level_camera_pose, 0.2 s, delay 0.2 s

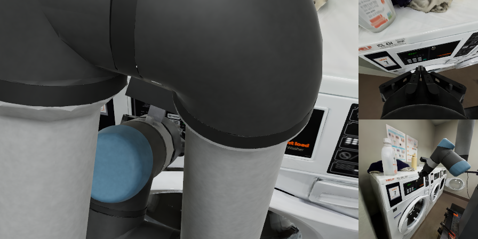R -22 783 440, 19 79 58, 92 5 -38, 1. Camera 782, -1 86 51, 100 1 0
R494696360519579558592505462001

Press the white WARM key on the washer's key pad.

R490729369516562577598499480000
